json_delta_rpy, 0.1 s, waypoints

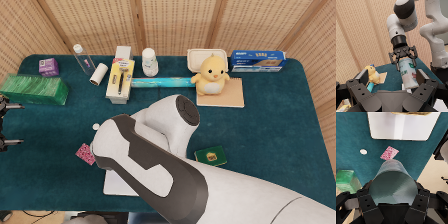R 292 173 234, -7 65 -76, -100 -8 2, 63. L 310 405 320, 11 -99 0, -96 -11 -27, 85. Camera 157 -3 856, 37 1 -93, 6 -100 1

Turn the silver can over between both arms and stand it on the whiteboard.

{"right": {"position": {"x": -12.3, "y": 9.8, "z": -41.3}, "rotation": {"roll": -24.8, "pitch": -2.7, "yaw": 0.2}, "grip": 0.27}, "left": {"position": {"x": 0.7, "y": 4.2, "z": -5.8}, "rotation": {"roll": -0.3, "pitch": 0.8, "yaw": -2.1}}}
